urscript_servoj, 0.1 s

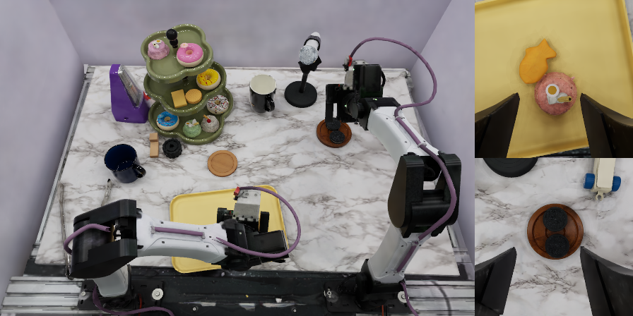R joints 3 103 80 -21 1 0, 477 -276 131, 71 4 -71, 5 -100 0, 75. L joints -80 98 58 -37 -46 -71, 153 7 55, 73 -3 -68, -6 -100 -2, 71. Camera -165 16 955, 51 0 -86, 1 -100 0
servoj([0.0594, 1.8041, 1.3879, -0.3617, 0.0144, -0.0066]) # right
rq_move(33) # right
servoj([-1.4032, 1.7037, 1.0098, -0.6464, -0.7990, -1.2335]) # left
rq_move(42) # left

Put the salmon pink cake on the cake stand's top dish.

servoj([-1.3955, 1.7508, 0.9861, -0.5530, -0.7995, -1.2233]) # left
rq_move(38) # left
